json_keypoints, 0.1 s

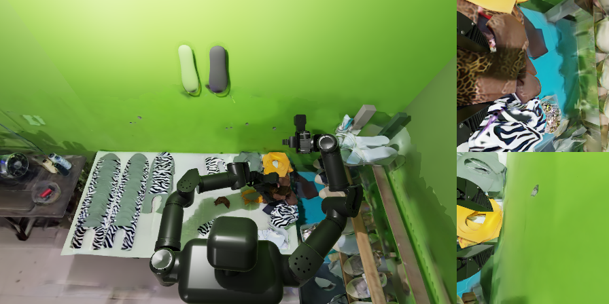R 624 -297 279, 56 5 -83, 9 -100 0, 52. L 420 -245 58, -9 -68 -72, -99 13 0, 77. Camera -91 15 1328, 52 1 -85, 3 -100 1
{"right": {"points": [556.9, -303.5, 377.8, 621.1, -261.7, 278.7, 627.5, -333.2, 278.7]}, "left": {"points": [431.0, -163.0, 145.0, 371.8, -238.6, 58.1, 468.3, -251.3, 58.0]}}

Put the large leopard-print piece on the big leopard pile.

{"right": {"points": [556.9, -303.4, 377.7, 621.1, -261.1, 278.6, 627.6, -333.9, 278.6]}, "left": {"points": [430.9, -163.1, 145.2, 365.6, -237.9, 58.1, 474.5, -252.1, 58.0]}}
